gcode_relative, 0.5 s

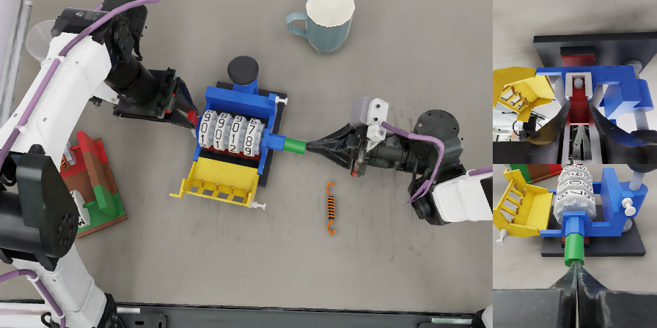R 307 -37 88, 20 98 -6, 98 -21 -2, 0. L 348 173 113, -6 -27 -96, 98 -22 0, 20. Camera 14 6 891, 31 8 -95, 3 -100 -7

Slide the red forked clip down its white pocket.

T1 G91 G1 X-5.9 Y-21.9 Z-0.6 A-0.2 B0.1 C-0.2 S0.0
T2 G91 G1 X-1.3 Y0.0 Z2.4 A-0.3 B0.2 C0.0 S49.8
